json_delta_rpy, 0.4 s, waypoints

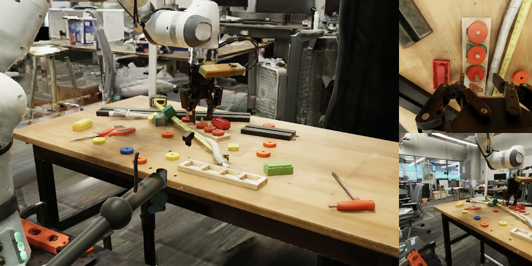R 695 -24 41, -3 0 -100, -93 36 2, 56. Camera -446 -809 437, 78 54 -30, 57 -82 0

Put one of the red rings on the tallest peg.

{"arm": {"position": {"x": 3.1, "y": -1.2, "z": -13.8}, "rotation": {"roll": -0.2, "pitch": -1.2, "yaw": 0.0}}}
